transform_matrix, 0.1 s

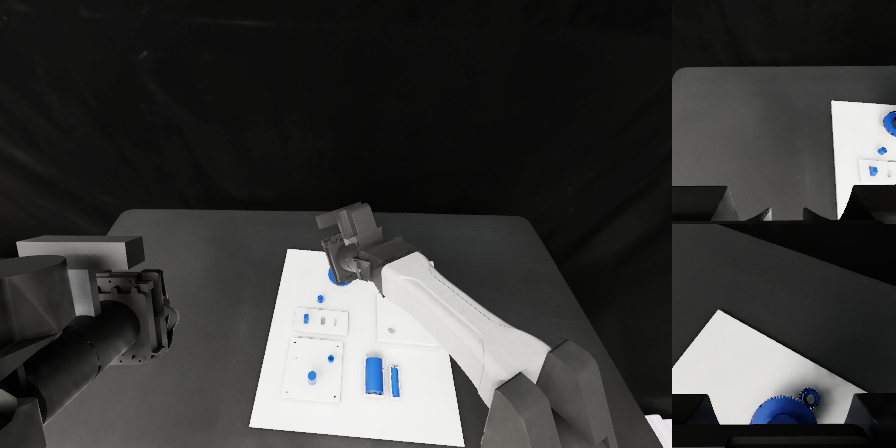R 514 -23 52, 56 25 -79, 40 -92 0, 30. L 341 248 235, 76 -1 -64, -2 -100 0, 27. Camera 187 33 632, 63 -6 -77, -5 -100 4
right matrix: 0.721 0.402 0.564 0.514 0.314 -0.916 0.251 -0.023 0.618 -0.004 -0.786 0.052; gripper: 0.030
left matrix: 0.645 -0.017 0.764 0.341 -0.013 -1.000 -0.011 0.248 0.764 -0.003 -0.645 0.235; gripper: 0.027

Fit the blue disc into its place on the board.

right matrix: 0.720 0.398 0.569 0.511 0.310 -0.918 0.249 -0.024 0.621 -0.003 -0.783 0.058; gripper: 0.020
